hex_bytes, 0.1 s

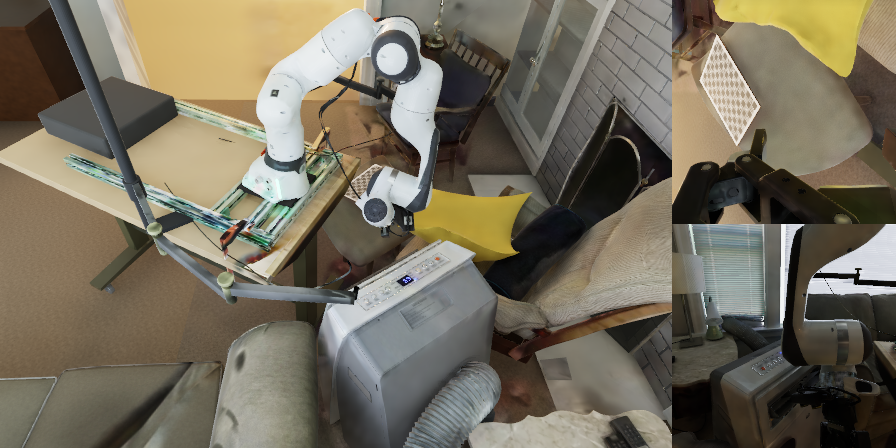R 182 1065 1073, 21 73 66, 6 66 -75, 82. Camera 1298, 0 72 70, 100 0 0

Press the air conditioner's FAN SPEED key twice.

82584D7227BB78464B63C
